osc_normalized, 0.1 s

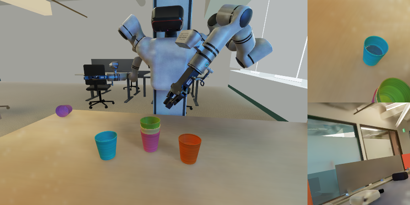R -57 -549 230, 63 -77 2, -76 -63 -17, 63. L 357 16 203, 9 -57 -81, -93 -35 14, 21. Camera 835 38 341, -95 -15 -28, -15 99 0

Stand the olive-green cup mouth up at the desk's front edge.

[0.000, 0.000, 0.000, 0.000, 0.000, 0.000, -0.99, 0.004, -0.057, -0.082, 0.003, 0.002, -0.002, 0.30]
